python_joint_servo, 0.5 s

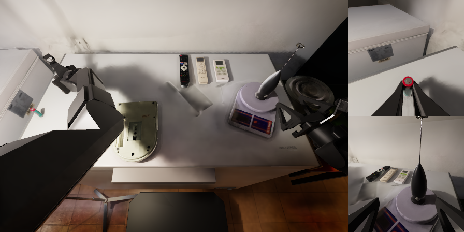R joints 2 71 44 -111 -64 -17 -29, 482 -330 155, 94 33 -9, 32 -95 -4, 83. L joints 47 1 50 35 -23 37 1, 685 499 47, 39 85 -36, 91 -42 -1, 13. Torso joints 20. Base. Camera 219 22 530, 51 -1 -86, -1 -100 0
right.servo_j([0.035, 1.244, 0.772, -1.934, -1.113, -0.288, -0.506])
right.gripper.move(0.083)
left.servo_j([0.812, 0.011, 0.866, 0.610, -0.396, 0.643, 0.010])
left.gripper.move(0.013)
torso.move(0.020)
base.move(0.000, 0.000, 0.000)

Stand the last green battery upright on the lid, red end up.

right.gripper.move(0.084)
left.servo_j([0.812, 0.010, 0.873, 0.588, -0.387, 0.644, 0.027])
left.gripper.move(0.000)
